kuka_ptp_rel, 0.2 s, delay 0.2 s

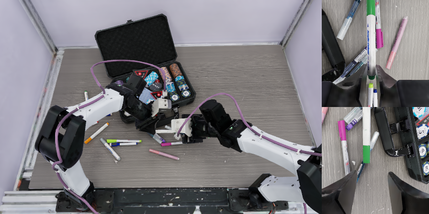R joints 40 73 37 -8 -19 -52, 241 -63 102, 32 69 -65, 90 0 44, 48. L joints -30 101 68 -42 40 49, 250 58 81, -16 -66 -73, -97 -2 24, 12. Camera -159 8 951, 50 2 -86, -1 -100 -3

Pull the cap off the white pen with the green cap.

R: PTP_REL {A1 0.53, A2 1.44, A3 -0.19, A4 2.03, A5 0.38, A6 0.31}
R: GRIP(49.3)
L: PTP_REL {A1 0.15, A2 -0.14, A3 -0.22, A4 0.07, A5 0.23, A6 0.39}
L: GRIP(0.0)
